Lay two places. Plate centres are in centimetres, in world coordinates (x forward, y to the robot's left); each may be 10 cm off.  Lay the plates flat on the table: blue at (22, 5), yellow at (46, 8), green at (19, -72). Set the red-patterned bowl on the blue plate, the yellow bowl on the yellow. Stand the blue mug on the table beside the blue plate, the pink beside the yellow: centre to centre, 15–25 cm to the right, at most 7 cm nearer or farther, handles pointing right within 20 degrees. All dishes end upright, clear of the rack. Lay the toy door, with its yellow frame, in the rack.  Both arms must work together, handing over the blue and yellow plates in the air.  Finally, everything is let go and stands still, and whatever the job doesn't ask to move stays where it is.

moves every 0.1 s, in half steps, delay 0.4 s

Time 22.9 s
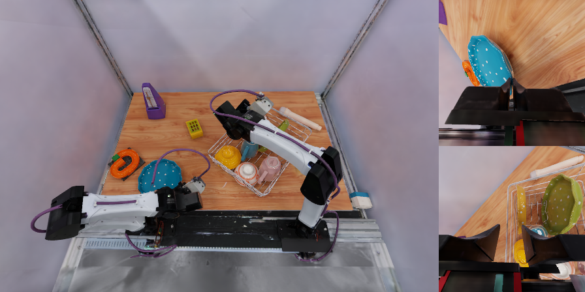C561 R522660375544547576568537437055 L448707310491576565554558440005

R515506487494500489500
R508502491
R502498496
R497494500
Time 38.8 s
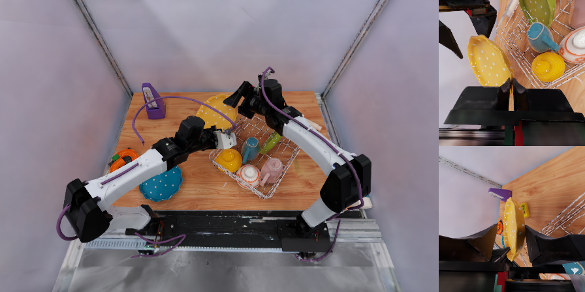C561 R507645380445542572565576505076 L495662354564550558517564425006

R551558455477488469500 L458476537513476497496
R544578462478482461500 L445490540510468500496
R534588462479476455500 L432500543507458505496
R523590465481476458500 L439498539507462505496
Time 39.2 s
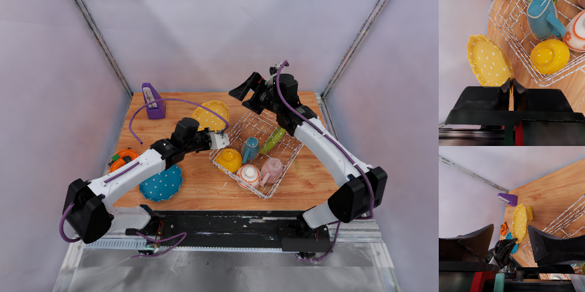C561 R514633377443534575561578511085 L488671356559556558519560422005

R522598464482472456500 L433506542504458507496
R522606467482470453500 L428516541502456509496
R522602469482474456500 L437514536502460509496
R523602471482472453500 L428520536502456512496
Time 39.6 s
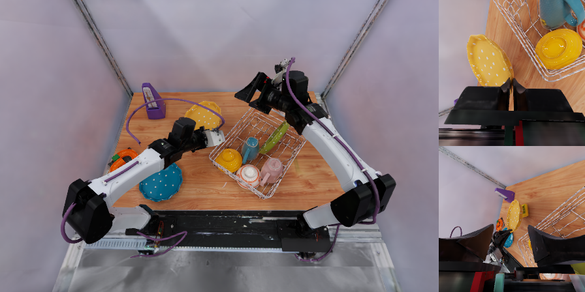C561 R519632373441539571568571518085 L479675360549560564528558424005

R523610471481472451500 L422522538500454513496
R522610474478474454500 L433516535502458512496
R526614471479472452500 L423520535500454513496
R527614467478470451500 L417522534500452516496
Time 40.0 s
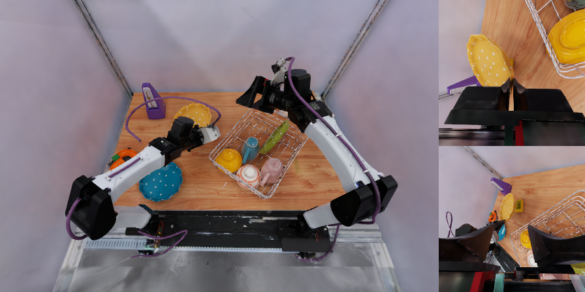C561 R521634370439543566574560529085 L471680363535566567537556426005

R526608468479474455500 L429510533503458513496
R526606466479472455500 L421514536503454516496
R529608463479470452500 L417514537502452519496
R528602464477472457500 L427504537506456516496
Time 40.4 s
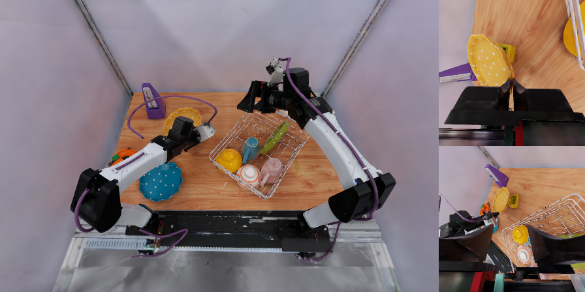C561 R522638369438550561578548540085 L462687366520571567547553429005

R528604462479470455500 L418504539505454519496
R530604457478468454500 L415500541505452519496
R527600457476470458500 L424492539508456519496
R527598457476470458500 L428510536508460519496
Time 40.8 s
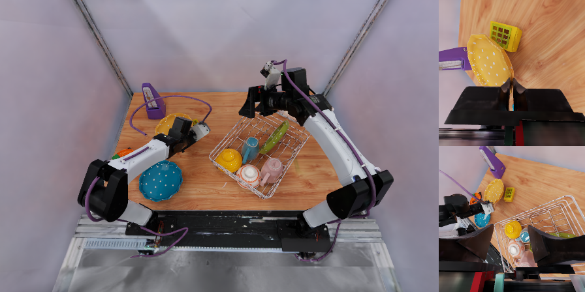C561 R524641367440556556579535550085 L453696368505577563555551434005

R526598456476470458500 L436528526508464519496
R526598453476470458500 L443540526508468519496
R530600452476466452500 L453524525511474517496
R532602448478462448500 L461502519513480515496
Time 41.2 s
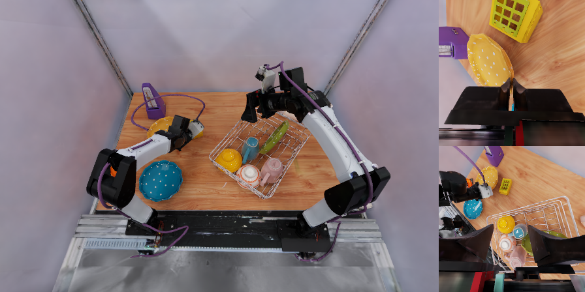C561 R526645366441562552577524558085 L446701371493580560562550440005

R534604444479458442500 L468486511513484513496
R534606441479454440500 L471484506510486512496
R532608445477462447500 L471484503509486514496
R529606450474470456500 L471484503509486514496
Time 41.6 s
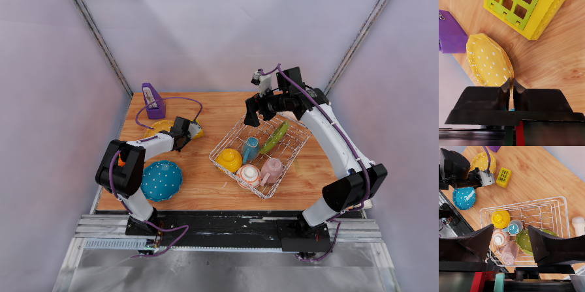C561 R528648365443568547572514568085 L442709373485580558565552445005

R529602453472480463500 L471484503507488515496
R526600453471484467500 L473486502506490513496
R523606450469486469500 L478486502505492512496
R521608449467486470500 L483490501505494509496
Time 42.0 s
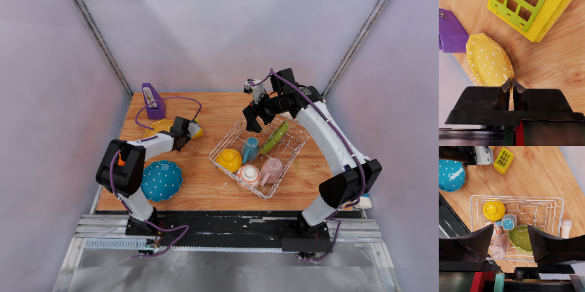C561 R530653363448575541562499579085 L441709374485580559567552447005

R520606452469488471500 L488492502502496506496
R520600455470488473500 L493494501
R520592458471490474500 L498496501
R520586458470492476500
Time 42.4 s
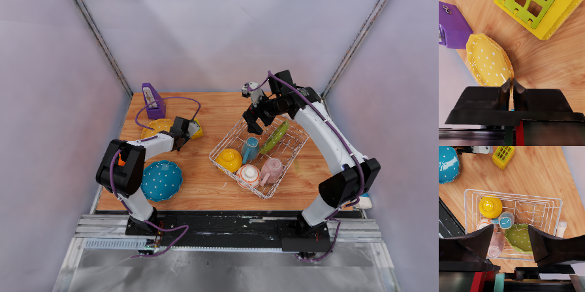C561 R531657363451578540557494582085 L439708374479577560566556450005

R517582458471492477500
R517580458471494477500
R517580458469494478500
R519580456469494478500
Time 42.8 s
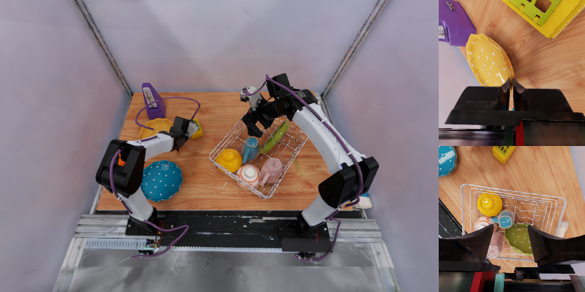C561 R531659363452579539555493583085 L438708374477577560566558452005

R519574456471494480500
R518554459476496483500
R516526466483498488500
R511506476491500495500
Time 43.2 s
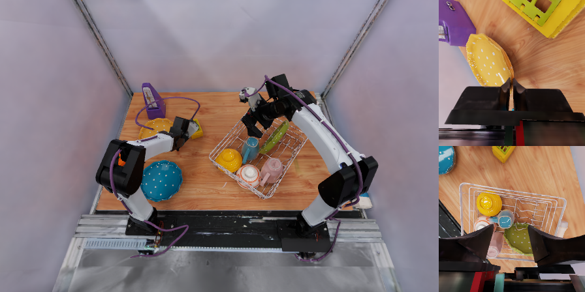C561 R531661362453580538554493584085 L438708374477577560566558452005

R507500484493500498500
R504496492
R502494496 L503496500
R500494500 L503496503
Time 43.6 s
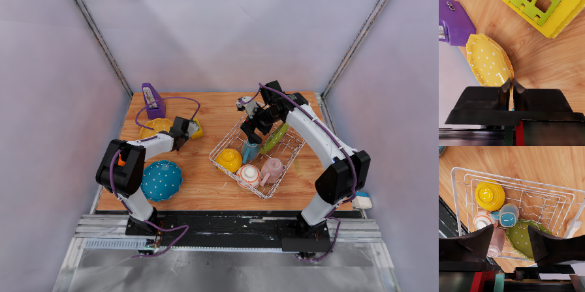C561 R533669359458586529552497585085 L438708374476577560566558452005

R498492504 L503496503
R497492505 L503496503
R497492505 L503498503
R497492505
